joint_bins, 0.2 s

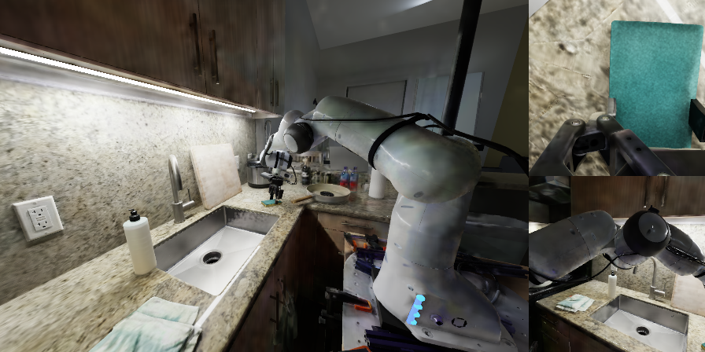R joints -25 62 -30 -71 46 118 63, 550 -486 14, 13 19 -97, 77 -64 -2, 65. Camera 163 439 429, 42 -87 -24, -90 -43 -2

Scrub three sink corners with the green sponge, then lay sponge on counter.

128 127 128 127 128 129 128 75
